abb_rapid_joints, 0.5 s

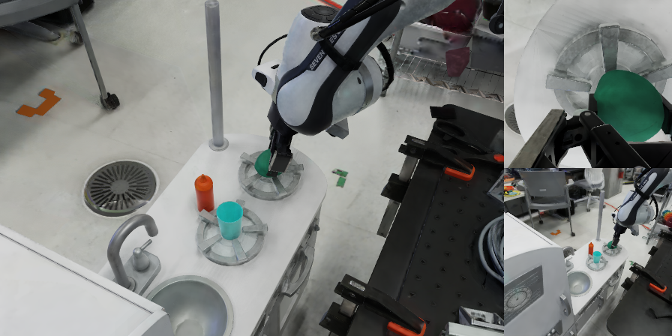R joints -30 75 12 -89 -7 169 -48, 612 -165 55, 15 13 -98, -47 88 4, 55. Camera 309 438 820, 33 -56 -76, -86 -50 0
MoveAbsJ [-29.7,75.4,11.8,-88.8,-7.0,168.7,-48.0], vmax, fine, tool0;
g_MoveTo 55.1;

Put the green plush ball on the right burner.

MoveAbsJ [-28.1,77.0,10.4,-86.9,-6.7,170.9,-47.4], vmax, fine, tool0;
g_MoveTo 15.4;
